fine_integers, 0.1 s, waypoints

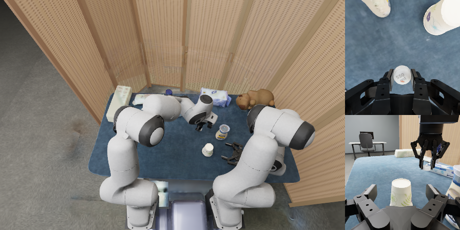R 273 -264 120, 42 90 -14, 91 -42 1, 85. L 444 -126 107, 1 -1 -100, -87 49 -1, 29. Camera -128 38 1174, 54 2 -84, 0 -100 -2
27343,-26388,12021,-16437,-10609,-14332,8475,44354,-12649,10739,-15918,27054,-168,2911

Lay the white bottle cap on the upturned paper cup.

27287,-26362,11951,-16443,-10486,-14345,8500,39419,-13400,12988,-15740,27162,64,2017
